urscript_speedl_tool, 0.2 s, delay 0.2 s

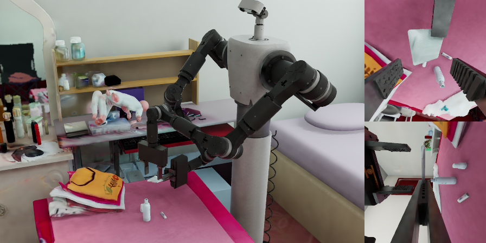R -85 894 1684, -67 -1 -74, -2 100 0, 0. L -130 854 1655, 0 100 0, 79 0 -61, 70. Camera 1017, 0 34 94, 100 0 0

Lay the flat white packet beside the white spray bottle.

speedl(in_tool([0.000, 0.000, 0.000, 0.00, 0.00, 0.00]), a=5) # right
rq_move(255) # right
speedl(in_tool([0.003, -0.004, 0.062, 0.00, 0.01, -0.01]), a=5) # left
rq_move(44) # left
